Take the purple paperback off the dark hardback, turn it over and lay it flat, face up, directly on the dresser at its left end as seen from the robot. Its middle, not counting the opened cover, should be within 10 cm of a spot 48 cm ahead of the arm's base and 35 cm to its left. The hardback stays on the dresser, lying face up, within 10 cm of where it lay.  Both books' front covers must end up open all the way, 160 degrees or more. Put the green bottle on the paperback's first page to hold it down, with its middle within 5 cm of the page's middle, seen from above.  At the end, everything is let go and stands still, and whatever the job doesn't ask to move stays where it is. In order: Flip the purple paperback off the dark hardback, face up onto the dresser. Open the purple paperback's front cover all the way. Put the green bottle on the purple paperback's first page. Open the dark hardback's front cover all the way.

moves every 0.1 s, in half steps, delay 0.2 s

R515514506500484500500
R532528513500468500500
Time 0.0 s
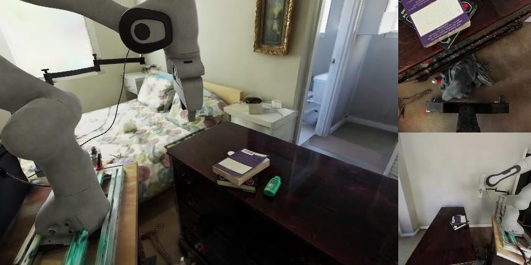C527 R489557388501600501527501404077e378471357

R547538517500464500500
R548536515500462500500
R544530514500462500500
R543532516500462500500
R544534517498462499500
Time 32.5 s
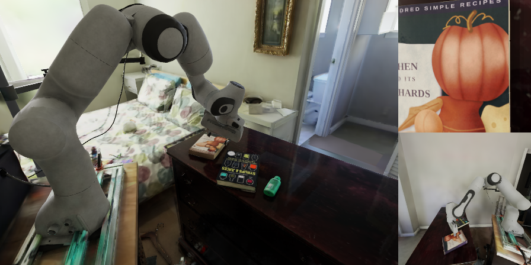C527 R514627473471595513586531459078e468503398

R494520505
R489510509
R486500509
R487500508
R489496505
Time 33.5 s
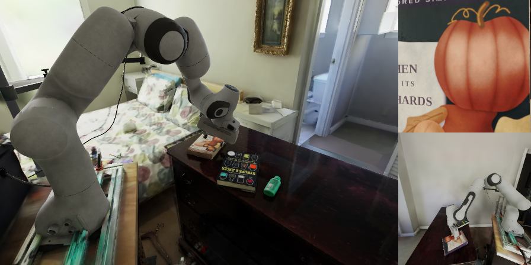C527 R509630476472595513586531459078e468504400

R489492505
R491494506
R498498503
R500502500
R500508500
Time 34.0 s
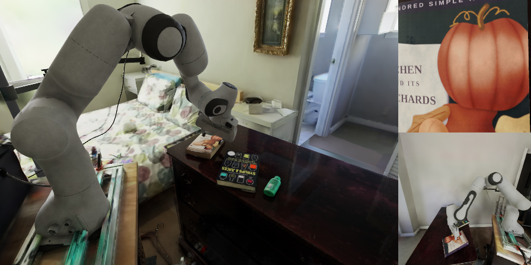C527 R507628477472595513586531459078e467503400

R500512500
R498510503
R494506505
R493498507
R491494506
R494482505
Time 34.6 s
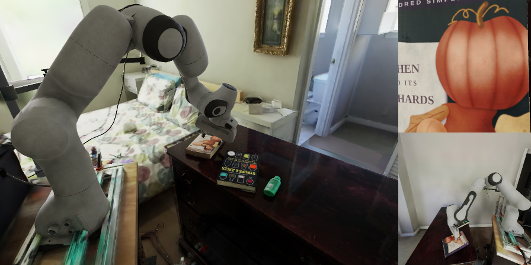C527 R507629477472595513586531459078e467503400

R495474504
R489462505
R485454507
R472444512
R467438515
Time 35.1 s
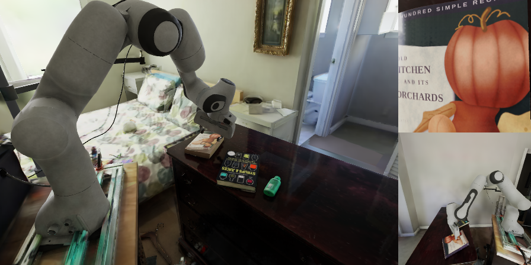C527 R505623478472595513586531459078e464499399

R457444518
R453454520
R448468524
R447472526
R444476526
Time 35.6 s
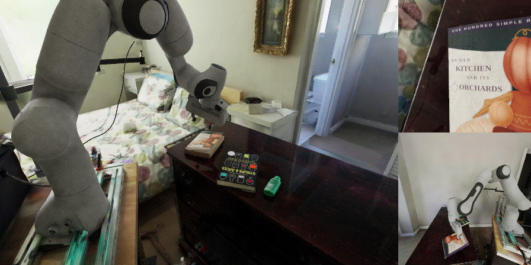C527 R495609483472595513586531459078e456490398

R444478526
R443486528
R442490529
R440500528
R440506528
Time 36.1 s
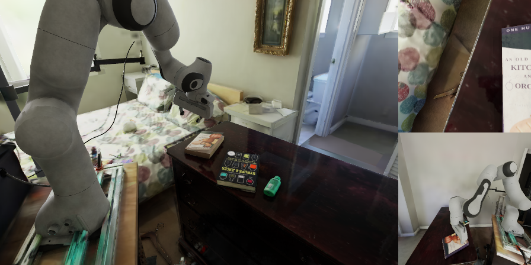C527 R482604489472595513586531460078e450485399

R443518528
R447524529
R450536528
R454542526
R461550523
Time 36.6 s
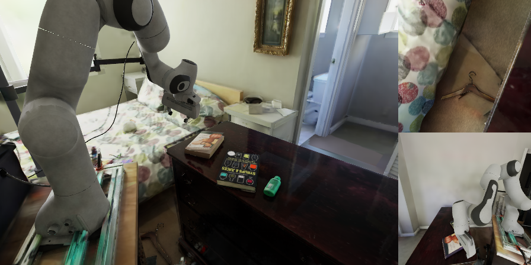C527 R464607497472595513586531459078e446486403

R466554520
R475554517
R482550514
R492538511
R494530508
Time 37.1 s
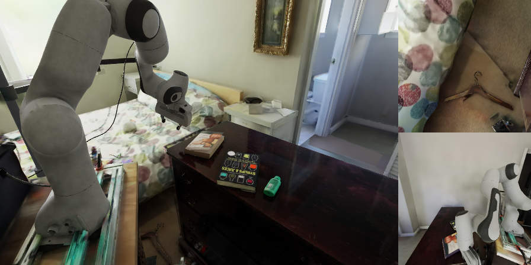C527 R454619501471595513586531459078e448492411

R498516506
R499508504
R503484502
R504466501
R507436497
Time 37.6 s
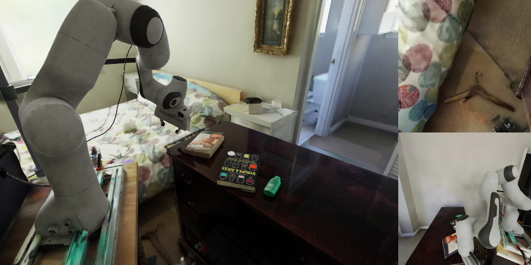C527 R453624503472595513586531459078e448495413

R509420494
R506450495
R500488497
R494514501
R499506504
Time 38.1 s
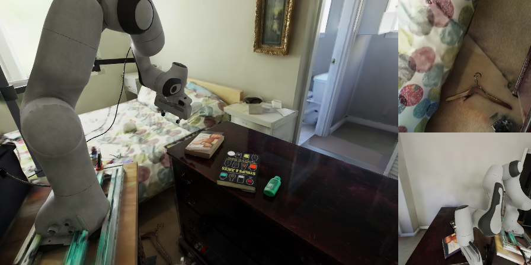C527 R455610502472595513586530459078e444488407

R503496502
hold
hold
hold
hold
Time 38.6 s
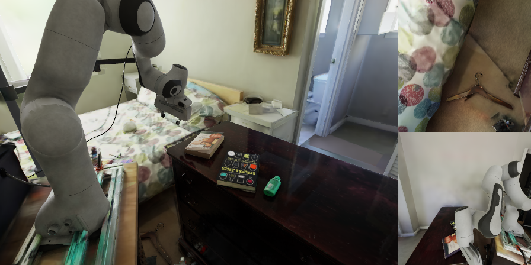C527 R455611502472595513586531459078e446489408

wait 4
R527502497498500503500e514508498
R601510487499500512500e551528490
R692520464502500524500e599558473
R752530431510500534500e631584452
R745526401517498535500e624590434
R693516400520498527500e594576435
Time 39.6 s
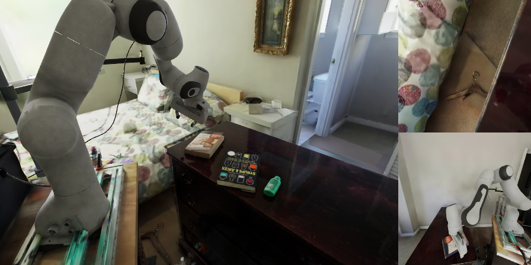C527 R482614496462591514582540459078e456495404

R612506433514500515500e552548456
R536502481505500506500e518520486
R492500511
R490498510
R504500495
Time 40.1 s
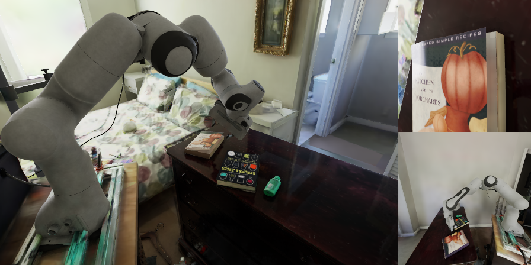C527 R517617478448582524574558465078e475509392

R506500492
hold
hold
hold
hold
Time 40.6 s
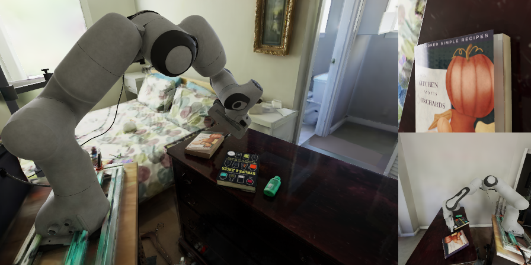C527 R516617478448582524574558465078e475509393

hold
R485520507
R468540517
R469550519
R479540515
R490518507
R485508507
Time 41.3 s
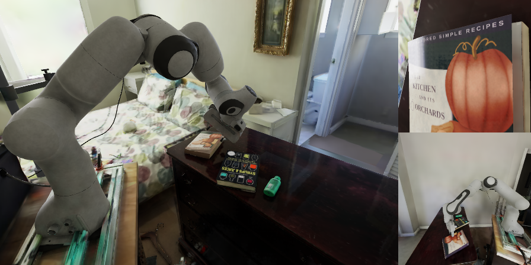C527 R511624481447582524574558465078e475511395

R482500512
R483492510
R487478508
R486470505
R480458508
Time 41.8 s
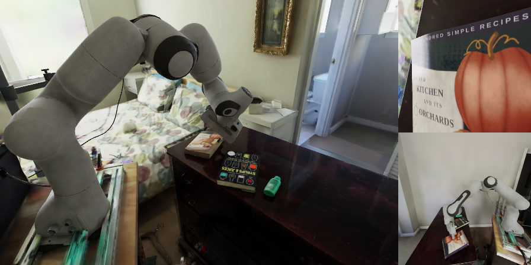C527 R507625483448582524574558465078e474511396

R476450510
R468442514498498499500
R460442518
R452450522498500496500
R450458521497502493500
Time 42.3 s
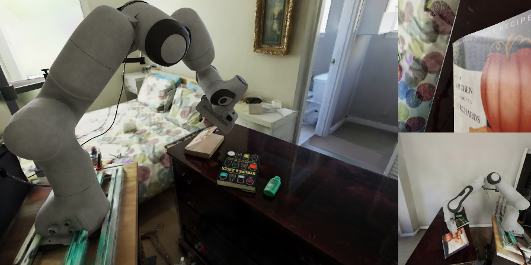C527 R501612486448582523574557465078e469502395

R446468523497502493500
R442472525499500494500
R441482527499500494500
R441488527497502493500
R439498530497502493500
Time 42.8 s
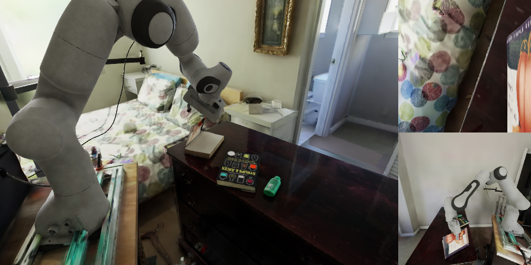C527 R487602492452585521577553464078e460493396

R439502530497500493500
R440514528499500494500
R444522526497502493500
R447532526497502493500
R450540525497500493500
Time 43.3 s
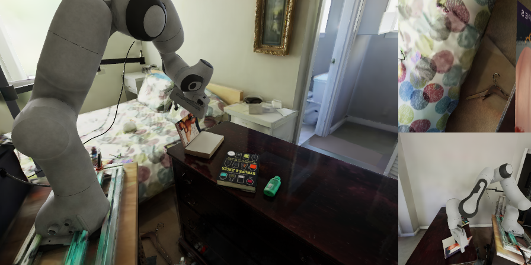C527 R471603500456588519579548463078e454490401

R456550523
R463554520498500496500
R472554519
R478550516
R486542512
